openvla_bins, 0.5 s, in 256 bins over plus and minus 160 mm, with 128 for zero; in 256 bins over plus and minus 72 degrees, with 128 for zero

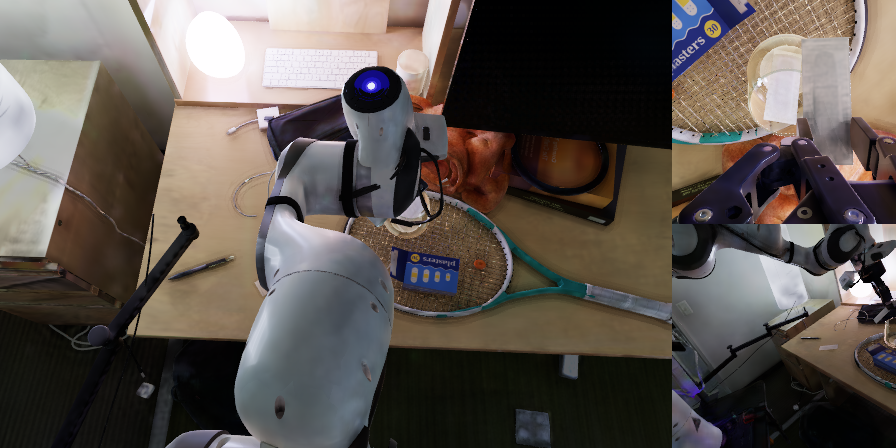R 113 -78 894, 21 24 95, -68 -66 32, 34. Camera 967, 0 -40 -92

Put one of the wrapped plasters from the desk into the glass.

154 128 150 147 146 125 1
